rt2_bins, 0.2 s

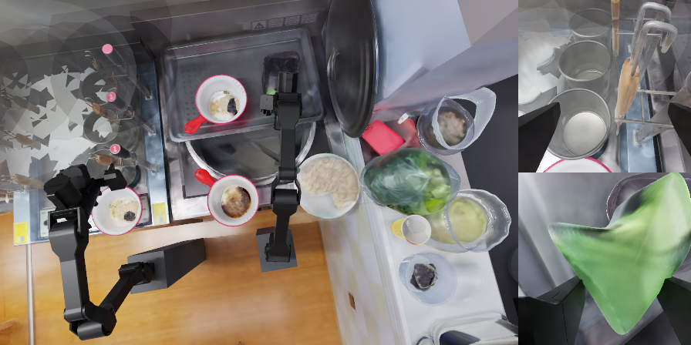R 535 -361 151, 48 -13 -87, 84 -23 49, 50. L 354 259 281, 77 3 -64, 3 -100 0, 85. Camera 128 -202 1146, 16 -3 -99, -16 -99 0

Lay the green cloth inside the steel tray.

0 128 128 126 128 129 128 124 128 128 128 128 128 128 2
